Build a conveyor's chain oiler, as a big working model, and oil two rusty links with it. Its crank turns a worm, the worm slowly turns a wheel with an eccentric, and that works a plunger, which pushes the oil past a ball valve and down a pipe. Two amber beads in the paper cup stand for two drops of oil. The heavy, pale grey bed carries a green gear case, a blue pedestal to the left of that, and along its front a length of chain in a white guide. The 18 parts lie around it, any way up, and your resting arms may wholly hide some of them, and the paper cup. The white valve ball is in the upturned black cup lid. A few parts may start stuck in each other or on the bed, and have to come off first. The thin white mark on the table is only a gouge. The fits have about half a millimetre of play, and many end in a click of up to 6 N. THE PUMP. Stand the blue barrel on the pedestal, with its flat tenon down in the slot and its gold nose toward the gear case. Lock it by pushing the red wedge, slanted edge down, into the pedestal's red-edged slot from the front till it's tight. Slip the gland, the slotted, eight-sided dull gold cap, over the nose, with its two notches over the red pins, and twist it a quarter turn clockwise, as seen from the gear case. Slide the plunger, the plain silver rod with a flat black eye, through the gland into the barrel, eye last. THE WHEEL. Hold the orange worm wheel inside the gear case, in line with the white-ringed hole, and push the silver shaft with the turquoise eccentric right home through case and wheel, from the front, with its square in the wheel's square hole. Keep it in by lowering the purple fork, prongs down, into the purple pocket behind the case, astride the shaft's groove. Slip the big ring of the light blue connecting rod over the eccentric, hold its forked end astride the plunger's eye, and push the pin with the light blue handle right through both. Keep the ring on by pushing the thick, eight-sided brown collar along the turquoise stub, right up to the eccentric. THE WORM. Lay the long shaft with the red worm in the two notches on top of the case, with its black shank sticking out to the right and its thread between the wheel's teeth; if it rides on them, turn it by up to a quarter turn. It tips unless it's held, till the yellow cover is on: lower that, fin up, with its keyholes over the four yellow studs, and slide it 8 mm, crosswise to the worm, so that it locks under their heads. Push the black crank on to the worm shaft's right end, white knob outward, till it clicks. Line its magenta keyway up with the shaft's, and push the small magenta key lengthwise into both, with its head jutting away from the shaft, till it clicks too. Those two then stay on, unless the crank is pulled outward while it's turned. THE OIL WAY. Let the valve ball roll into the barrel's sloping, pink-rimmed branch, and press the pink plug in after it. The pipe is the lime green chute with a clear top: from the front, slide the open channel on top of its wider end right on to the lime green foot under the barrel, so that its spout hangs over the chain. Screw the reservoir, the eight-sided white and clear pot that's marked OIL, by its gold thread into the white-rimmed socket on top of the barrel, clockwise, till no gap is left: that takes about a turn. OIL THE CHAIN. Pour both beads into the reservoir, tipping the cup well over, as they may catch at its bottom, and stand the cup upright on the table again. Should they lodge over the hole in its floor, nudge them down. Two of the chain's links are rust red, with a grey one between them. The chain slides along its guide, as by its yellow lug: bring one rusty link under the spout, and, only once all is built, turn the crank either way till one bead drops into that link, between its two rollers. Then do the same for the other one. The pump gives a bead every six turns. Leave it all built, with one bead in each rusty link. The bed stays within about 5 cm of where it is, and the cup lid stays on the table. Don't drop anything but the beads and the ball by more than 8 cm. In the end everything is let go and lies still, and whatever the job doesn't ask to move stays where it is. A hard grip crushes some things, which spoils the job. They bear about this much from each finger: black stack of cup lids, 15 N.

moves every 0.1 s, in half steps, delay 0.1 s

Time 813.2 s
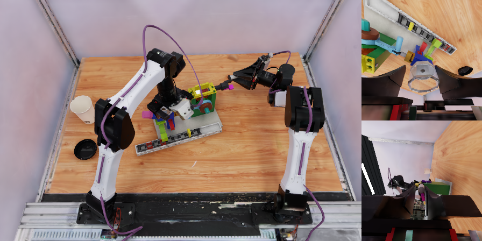C559 R548702423411496545499600506025 L482707381514597481430496428085

L475472511511494504500
L476472510511496504500
L482472508510496503500
L484476507508496502500
L491486504
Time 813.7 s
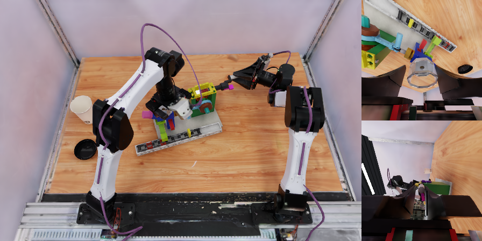C559 R548702423411496545499600506025 L480704382513598485431498428085

L495496502
hold
hold
L514500487
L528498475
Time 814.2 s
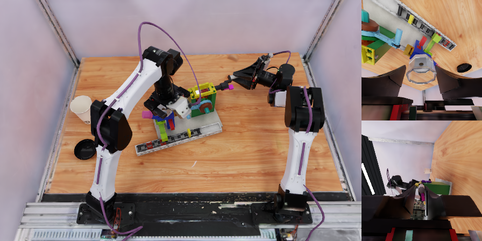C559 R548702423411496545499600506025 L479703383512598487432498427085

L539498464
L547498458
L550498452
L550500457
L548502460
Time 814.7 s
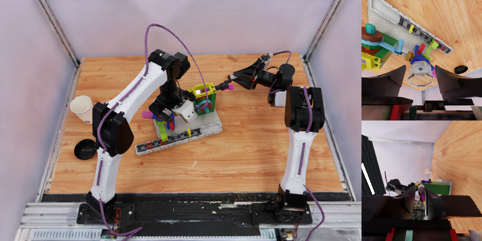C559 R548702423411496545499600506025 L484702377511598486432497427085

L548504460
L543510453504486505460
L537516447507474511460
L524520454514462515460
L515520469519454515481
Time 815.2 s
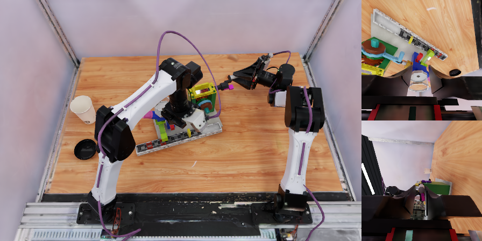C559 R548702423411496545499600506025 L491703368508599487436495423045

L505522487523448513485
L502522497525444512494
L501522498528444511500
L502520497529446510500
L504518498530446508500
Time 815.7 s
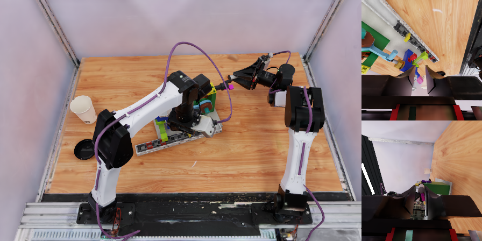C559 R548702423411496545499600506025 L490706363499600500461499408029

L504516498532446504500
L504516500533446503500
L503518499534448501500
L506516501535448499500
L506516501536448497500
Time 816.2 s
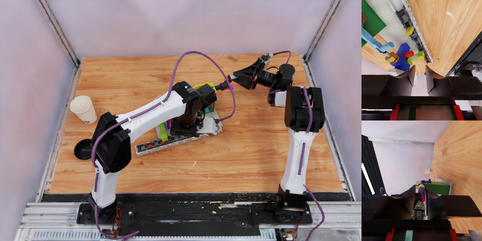C559 R548702423411496545499600506025 L489709361492599513491513401029

L508516502537448496500
L508516502540450495500
L508516502542450491500
L509514505543450490500
L509512505542450487500
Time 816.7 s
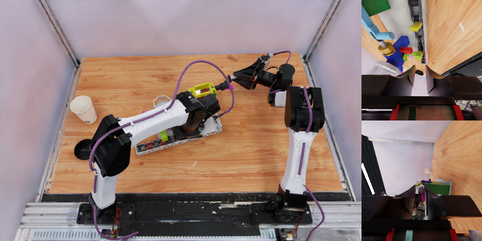C559 R548702423411496545499600506025 L488712360485595528519530407029

L509512508543452485500
L509514508544452483500
L510514506545454482500
L513512510546454480500
L515510511547456478500
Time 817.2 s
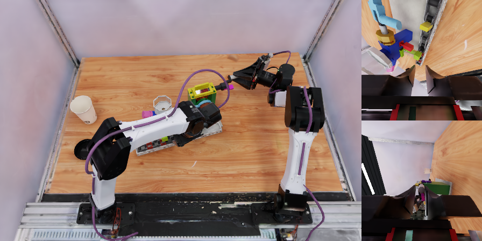C559 R548702423411496545499600506025 L488714359481589542546546424029

L514508512548456476500
L514508512548456476500
L514508512547458474500
L514506515548460472500
L513506514549460470500
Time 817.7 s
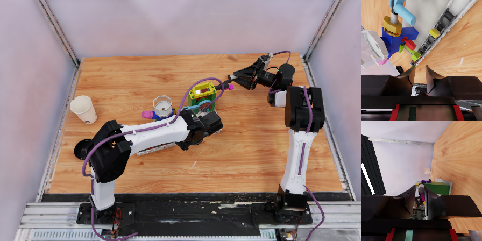C559 R548702423411496545499600506025 L488716359477581555567553449029

L514504515550462468500
L514502515551462467500
L516502516551464467500
L515498518552466465500
L514498520550466464500
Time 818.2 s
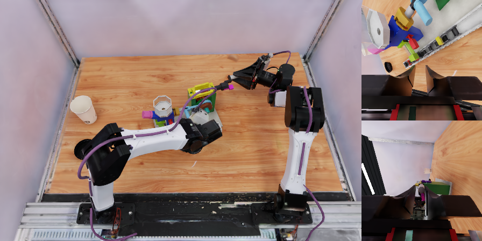C559 R548702423411496545499600506025 L489718359476571566584550477029

L512496519551468462500
L513494521551468462500
L512492520552470461500
L512490520550470460500
L509490521551472458500
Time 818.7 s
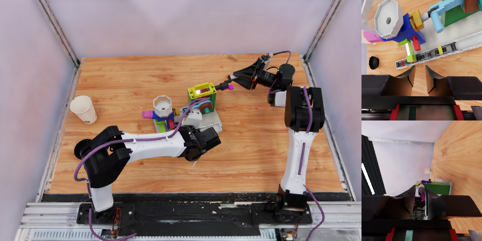C559 R548702423411496545499600506025 L489720361475559577594535504029

L510486524551474458500
L505488524546478464500
L504488525540482470500
L502488524533486478500
L500488525530488480500
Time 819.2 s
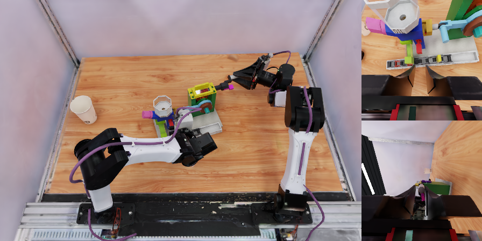C559 R548702423411496545499600506025 L489720363475548584597513521029

L495490525530488480500
L495490520524490486500
L497490517521492491500
L498488515516494495500
L498490512514494499500
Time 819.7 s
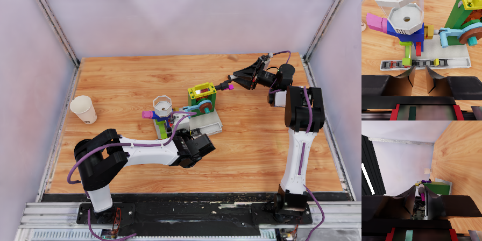C559 R548702423411496545499600506025 L489720364476544587597503525029

L494492510512494500500
L494494510512496500500
L495496509509496500500
L495500504506498501500
L496500502
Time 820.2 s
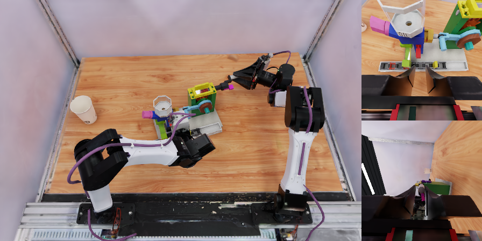C559 R548702423411496545499600506025 L489718366475540588596500527029

L497504501
L498506499
L498506499
L499504497
L499504497
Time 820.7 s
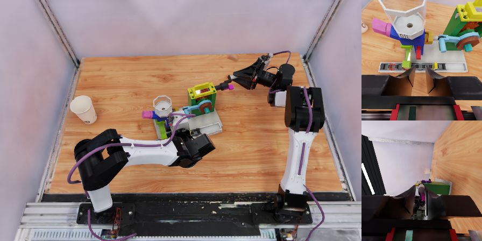C559 R548702423411496545499600506025 L489718366475538589596499528029

L499504497
L499504497
L499504497
L499504497
L495508504
L491512511
L488514516
L490514522
L498512524
L503512527
L508512527
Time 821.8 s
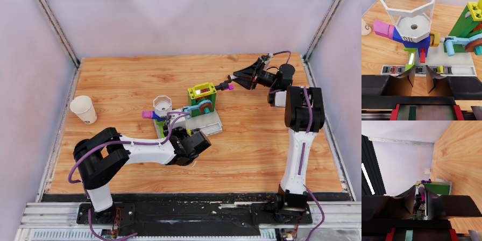C559 R548702423411496545499600506025 L485720369472537588595502530029

L510512526498504495500
L511514522498504496500
L512516520498506496500
L511516518496506495500
L510516519496506495500
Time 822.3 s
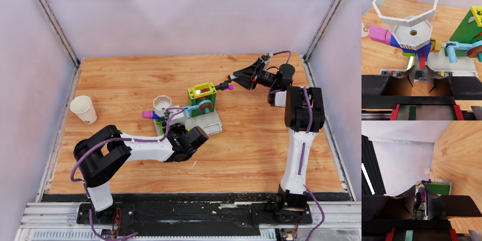C559 R548702423411496545499600506025 L483721374471537588595502530029

L512514516496504495500
L513514510498506496500
L513512505498506496500
L514508503498506495500
L514506503497504494500
